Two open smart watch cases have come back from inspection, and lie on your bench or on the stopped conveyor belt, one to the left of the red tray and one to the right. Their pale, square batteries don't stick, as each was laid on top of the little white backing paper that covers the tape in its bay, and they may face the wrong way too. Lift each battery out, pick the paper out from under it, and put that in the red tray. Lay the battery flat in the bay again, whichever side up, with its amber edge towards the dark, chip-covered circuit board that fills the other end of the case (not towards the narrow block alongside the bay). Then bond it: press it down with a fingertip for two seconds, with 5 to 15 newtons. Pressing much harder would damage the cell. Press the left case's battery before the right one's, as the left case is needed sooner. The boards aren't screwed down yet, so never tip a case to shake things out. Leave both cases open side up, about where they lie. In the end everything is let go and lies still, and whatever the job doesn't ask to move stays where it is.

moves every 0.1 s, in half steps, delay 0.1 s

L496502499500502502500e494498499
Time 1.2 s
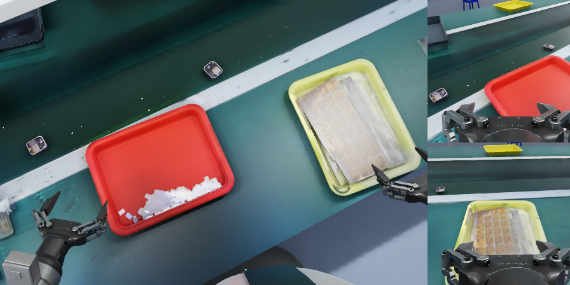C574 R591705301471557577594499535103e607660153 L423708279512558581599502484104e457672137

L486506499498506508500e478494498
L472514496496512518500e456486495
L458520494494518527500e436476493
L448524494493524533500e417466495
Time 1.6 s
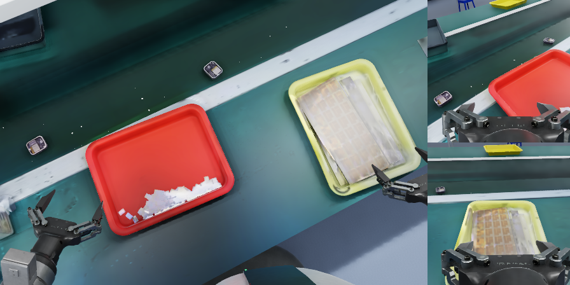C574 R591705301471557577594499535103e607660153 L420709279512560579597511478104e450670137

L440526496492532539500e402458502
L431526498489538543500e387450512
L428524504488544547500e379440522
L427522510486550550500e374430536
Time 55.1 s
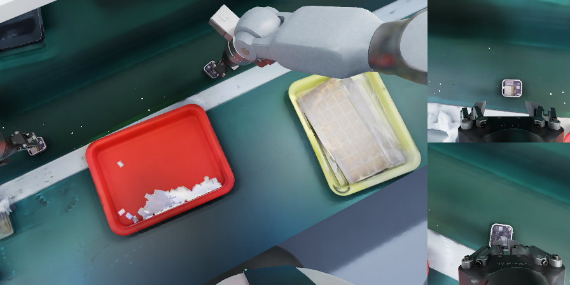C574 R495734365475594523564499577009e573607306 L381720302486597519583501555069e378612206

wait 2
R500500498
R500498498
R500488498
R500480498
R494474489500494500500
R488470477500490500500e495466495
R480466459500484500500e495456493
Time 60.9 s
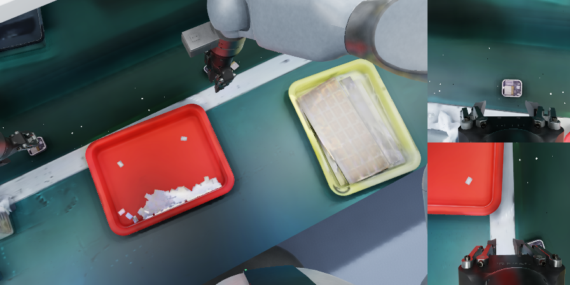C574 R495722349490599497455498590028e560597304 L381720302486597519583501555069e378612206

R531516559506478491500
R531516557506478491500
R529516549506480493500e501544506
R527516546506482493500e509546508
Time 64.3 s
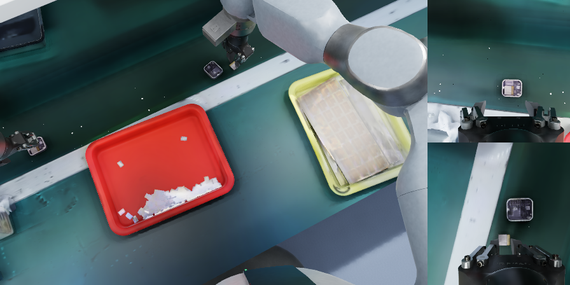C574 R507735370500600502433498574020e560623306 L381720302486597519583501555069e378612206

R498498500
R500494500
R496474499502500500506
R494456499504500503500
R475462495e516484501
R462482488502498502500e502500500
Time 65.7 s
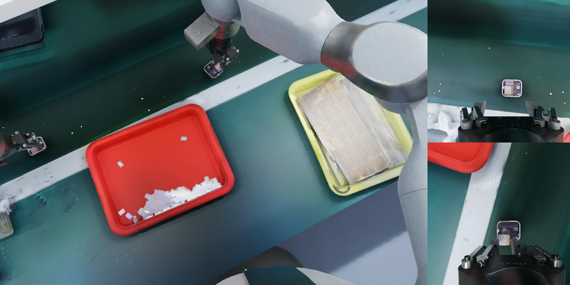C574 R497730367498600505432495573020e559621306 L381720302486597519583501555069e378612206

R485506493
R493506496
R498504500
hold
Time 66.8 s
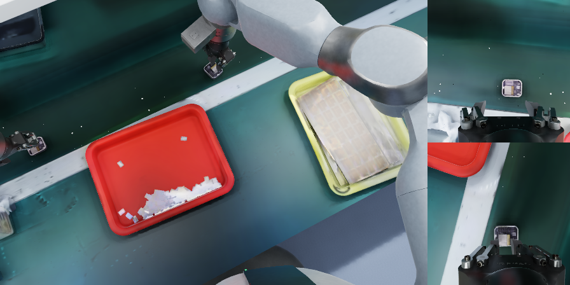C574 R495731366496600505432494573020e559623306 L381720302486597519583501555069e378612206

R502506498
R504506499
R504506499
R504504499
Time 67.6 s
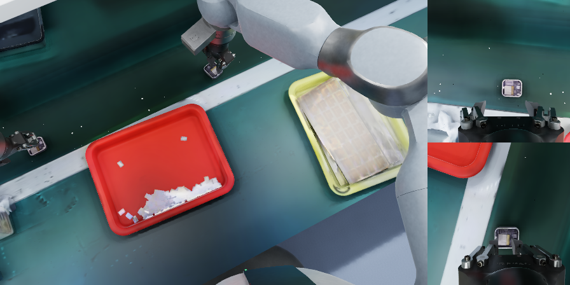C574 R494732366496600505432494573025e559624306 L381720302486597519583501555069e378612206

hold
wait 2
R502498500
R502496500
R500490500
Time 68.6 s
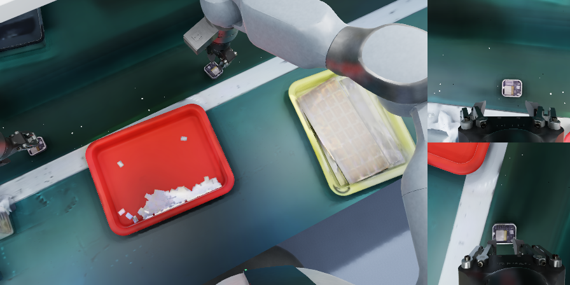C574 R495730368493599510433488573029e563623306 L381720302486597519583501555069e378612206

R484500501513498515500
R481498502513498515500
R490498498506498509500
R493498494
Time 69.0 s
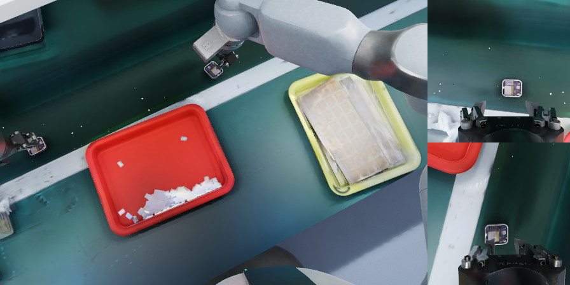C574 R493730369482597519435474571033e573623306 L381720302486597519583501555069e378612206

R493498496
R494498499
R494498499
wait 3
R498504498
R496506497
R498508498
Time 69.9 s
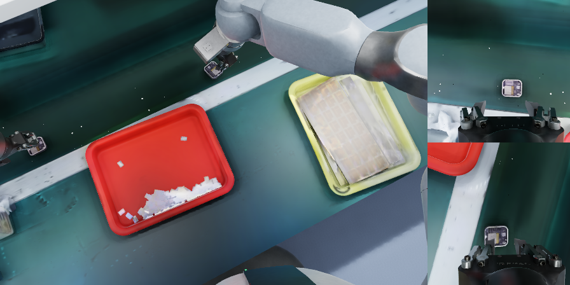C574 R492730369481596519435473571033e574623306 L381720302486597519583501555069e378612206

R500506500
R504506501
R504508499
R507510497
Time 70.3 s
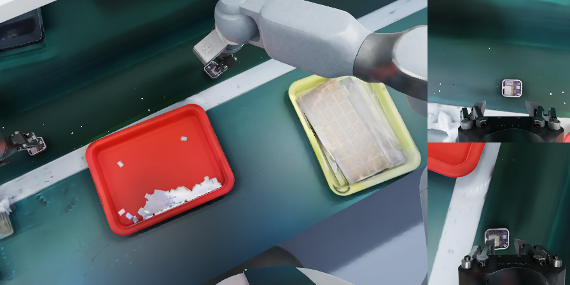C574 R491731368481596519434473571033e574624306 L381720302486597519583501555069e378612206

R507510495
R507512493
R509512494
R509512494
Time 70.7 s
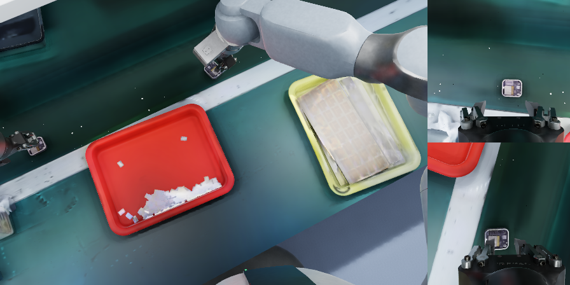C574 R491732368480596520435472570033e574624306 L381720302486597519583501555069e378612206

R509512494
R509512494
R509512494
R507512493
R509512494
R509512494
R507512493
R509512494
R509512494
R507512493
R509512494
R509512494
R507512493
R509512494
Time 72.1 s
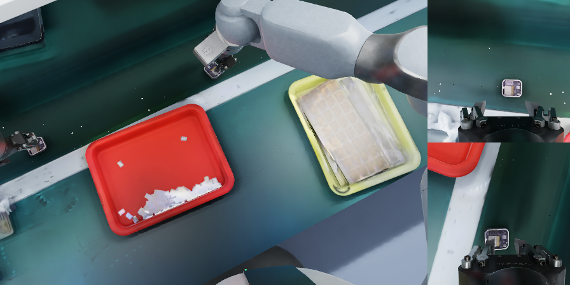C574 R491732368480596520435472570033e574624306 L381720302486597519583501555069e378612206

R509512494
R507512493
R509512494
R509512494
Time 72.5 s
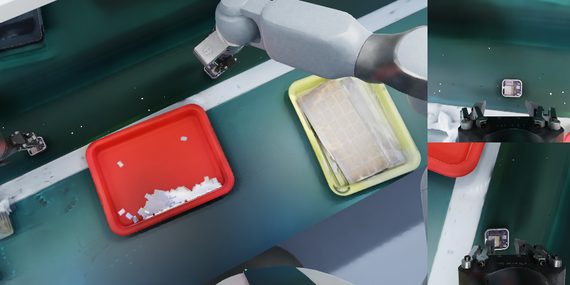C574 R491732368480596520435472570033e574624306 L381720302486597519583501555069e378612206

R509512494
R509512494
R507512493
R509512494
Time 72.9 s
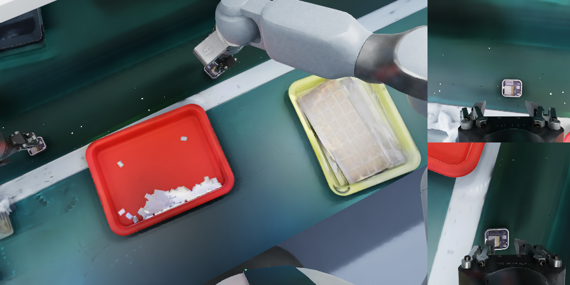C574 R491732368480596520435472570033e574624306 L381720302486597519583501555069e378612206

R509512494
R509512494
R509512494
R507512493
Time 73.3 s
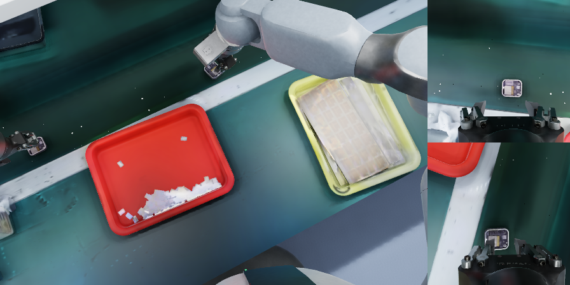C574 R491732368480596520435472570033e574624306 L381720302486597519583501555069e378612206

R507512493
R509512494
R509512494
R509512494
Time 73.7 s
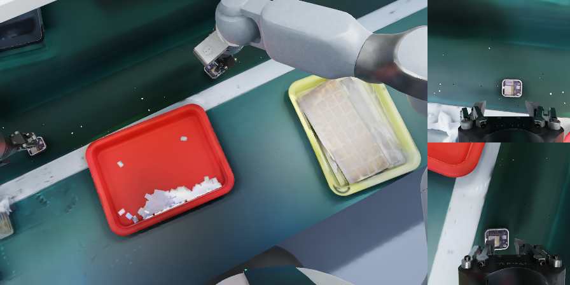C574 R491732368480596520435472570033e574624306 L381720302486597519583501555069e378612206

R509512494
R504504499
R502496502
R504488503
R504482503
R502472502497500495500
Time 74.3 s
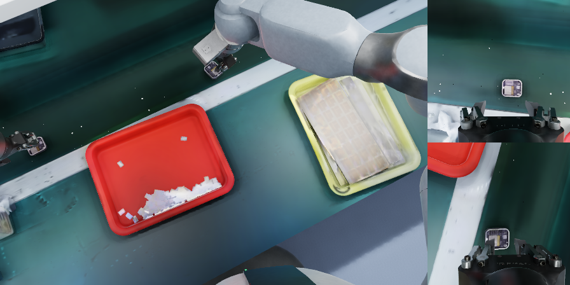C574 R491731368481596519434473570033e573623306 L381720302486597519583501555069e378612206

R504466501492502490500
R505456497489502485537
R510452490485500483537
R512460490487500485526
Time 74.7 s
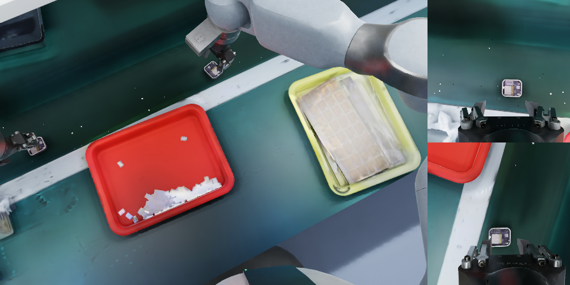C574 R493723365491599509432487572061e568619307 L381720302486597519583501555069e378612206

R512472490490502488508
R511486494495502493500
R504494503
R505498503
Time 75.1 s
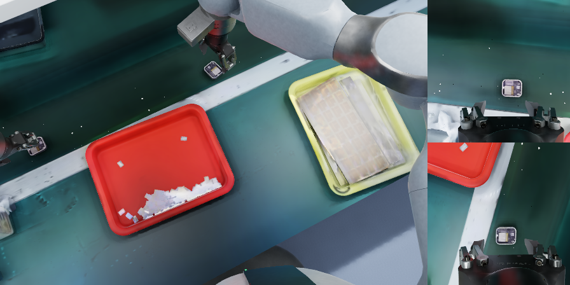C574 R494720363496600505432494573069e563617306 L381720302486597519583501555069e378612206

R504498503
R504498503
R504498503
hold
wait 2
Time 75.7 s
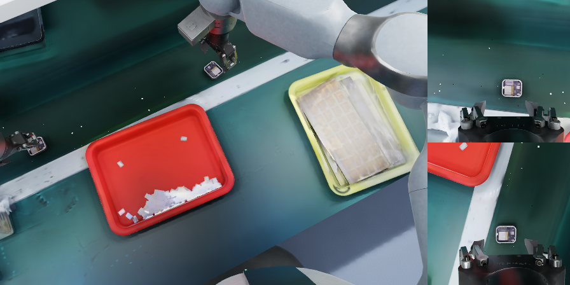C574 R494720363496600505432494573069e563617306 L381720302486597519583501555069e378612206

hold
hold
hold
hold
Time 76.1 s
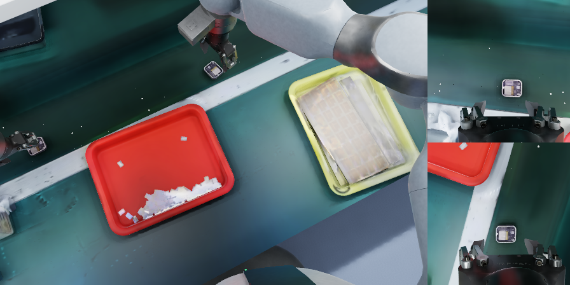C574 R494719364496600505432494573069e563617306 L381720302486597519583501555069e378612206

hold
hold
hold
hold
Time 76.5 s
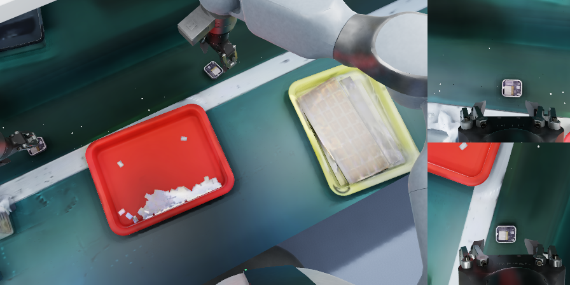C574 R494719364496600505432494573069e563617306 L381720302486597519583501555069e378612206

hold
hold
hold
hold
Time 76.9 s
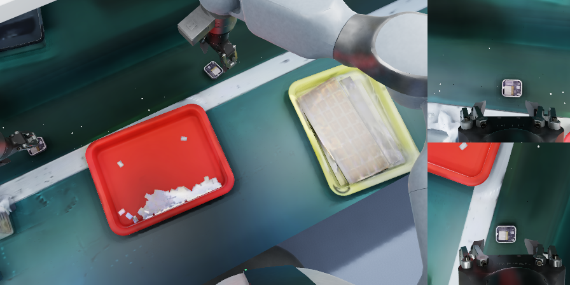C574 R494719364496600505432494573069e563617306 L381720302486597519583501555069e378612206

done
